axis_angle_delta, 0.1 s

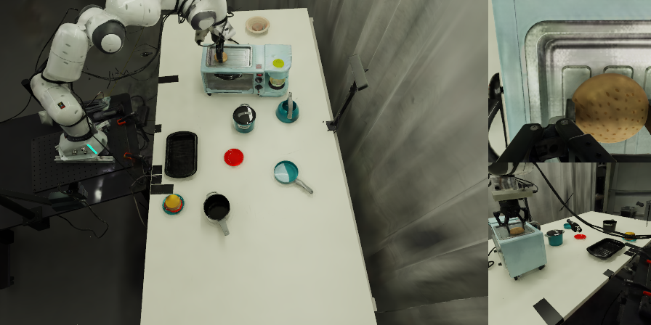R 701 221 208, -1 0 -100, 32 95 -1, 61. Camera 474 -960 1403, 12 43 -89, 96 -29 -1

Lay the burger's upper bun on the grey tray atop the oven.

position: 0.3 0.1 -0.2; rotation: 0.07 -0.65 0.76 0.4; gripper: 2.1
